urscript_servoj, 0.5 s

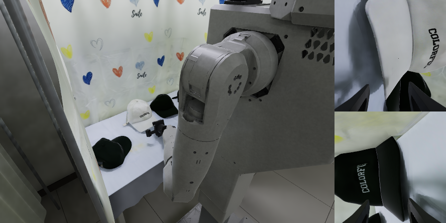R joints 4 -17 2 75 -116 21 -1, 592 -446 39, 83 -41 -38, -34 16 -93, 48. L joints 1 8 -36 -78 106 -28 -4, 581 -2 52, 92 -8 -37, 37 -4 93, 47. Torso joints -186. Base. Camera -225 520 826, 65 -51 -56, -62 -79 0
servoj([0.0774, -0.3040, 0.0312, 1.3046, -2.0317, 0.3691, -0.0160]) # right
rq_move(118) # right
servoj([0.0237, 0.1406, -0.6271, -1.3613, 1.8473, -0.4846, -0.0716]) # left
rq_move(121) # left
set_torso([-0.186])
set_base([0.000, 0.000, 0.0000])

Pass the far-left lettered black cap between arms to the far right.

servoj([0.0659, -0.2963, 0.0334, 1.2697, -2.0317, 0.3595, 0.0110]) # right
rq_move(116) # right
servoj([0.0287, 0.1300, -0.6271, -1.3248, 1.8544, -0.4744, -0.0438]) # left
rq_move(116) # left
